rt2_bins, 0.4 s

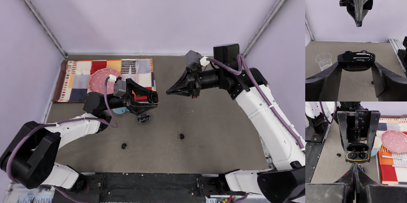R 285 -63 336, -9 98 -17, 100 9 1, 0. L 287 -6 275, 8 -97 23, -100 -8 1, 54. Camera 12 -10 801, 45 1 -89, 1 -100 0

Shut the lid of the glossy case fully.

0 133 152 136 84 122 129 255 128 128 128 128 128 128 155
